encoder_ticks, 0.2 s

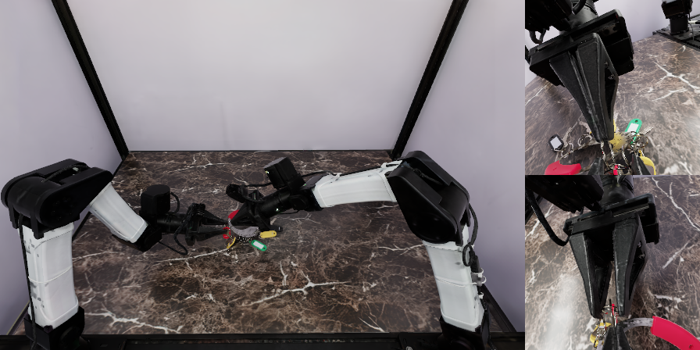R joints 50 122 82 0 -40 -25, 289 72 94, -7 86 -50, 100 4 -7, 2. L joints -23 114 36 60 66 35, 282 109 79, -1 -99 -13, -96 4 -29, 19. Camera -171 2 656, 76 0 -65, -1 -100 0
2619,3436,2978,2045,1596,1769,2,1782,3350,2461,2725,2795,2442,19

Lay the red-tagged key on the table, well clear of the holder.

2620,3435,2975,2049,1601,1768,0,1788,3333,2503,2574,2827,2392,18
